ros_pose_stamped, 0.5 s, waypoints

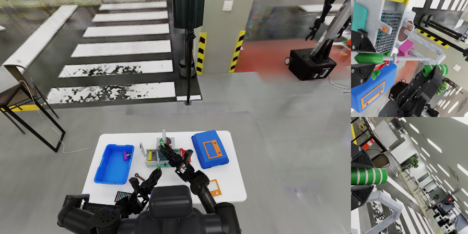R 499 44 300, 79 61 0, 50 -64 -58, 28. L 367 79 214, 85 -47 -24, -29 -80 52, 18. Camera -77 -35 1304, 64 -1 -77, -5 -100 -2
right_pose: {position: {x: 0.4990, y: 0.0439, z: 0.3004}, orientation: {x: -0.705, y: -0.012, z: -0.569, w: 0.423}}
right_gripper: {position: 0.0280}
left_pose: {position: {x: 0.3669, y: 0.0785, z: 0.2136}, orientation: {x: 0.788, y: 0.025, z: 0.529, w: 0.314}}
left_gripper: {position: 0.0179}

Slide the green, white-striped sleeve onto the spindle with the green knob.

right_pose: {position: {x: 0.5035, y: 0.0723, z: 0.3062}, orientation: {x: -0.697, y: -0.008, z: -0.563, w: 0.443}}
right_gripper: {position: 0.0000}
left_pose: {position: {x: 0.3668, y: 0.0784, z: 0.2137}, orientation: {x: 0.789, y: 0.026, z: 0.527, w: 0.315}}
left_gripper: {position: 0.0000}
